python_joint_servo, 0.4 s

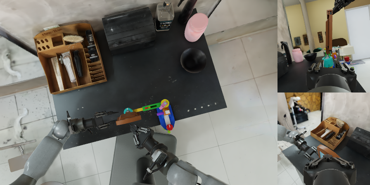R joints 93 61 -92 124 142 -20 11, 382 142 300, 43 66 -62, 88 -46 11, 3. L joints 147 0 -85 -102 -70 -39 45, 406 217 123, 38 -92 -1, -91 -37 -17, 37. Camera 421 114 1150, 12 1 -99, 14 -99 1
right.servo_j([1.618, 1.073, -1.613, 2.160, 2.473, -0.344, 0.193])
right.gripper.move(0.003)
left.servo_j([2.560, 0.007, -1.478, -1.780, -1.224, -0.673, 0.792])
left.gripper.move(0.037)

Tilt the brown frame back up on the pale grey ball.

right.servo_j([1.599, 1.091, -1.616, 2.123, 2.460, -0.349, 0.179])
